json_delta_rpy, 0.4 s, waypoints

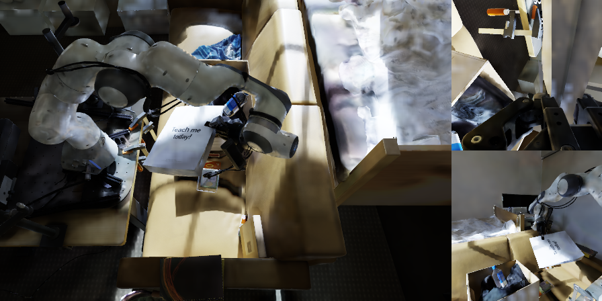R 457 29 158, -77 49 -42, -39 17 91, 16. Camera 508 -536 1063, 1 46 -89, 100 -2 0

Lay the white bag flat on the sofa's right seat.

{"arm": {"position": {"x": -36.7, "y": -56.6, "z": -33.8}, "rotation": {"roll": -1.5, "pitch": -4.7, "yaw": 35.5}, "grip": 0.00}}
